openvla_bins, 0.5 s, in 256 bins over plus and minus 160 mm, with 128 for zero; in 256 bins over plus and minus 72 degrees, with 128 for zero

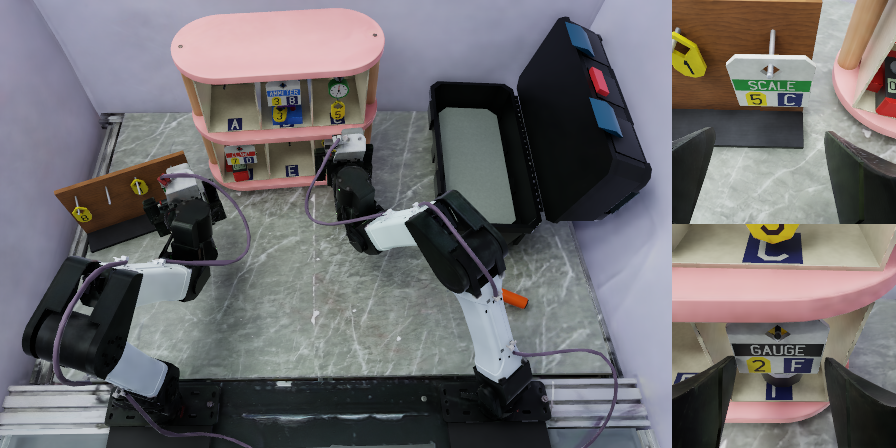R 8 -161 1068, -11 -85 51, 99 -9 6, 64. L -315 -48 1008, -41 -66 63, 91 -34 24, 79. Camera 961, 2 -52 -85

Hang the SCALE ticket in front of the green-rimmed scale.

128 128 129 128 128 128 67 126 121 131 130 129 128 235
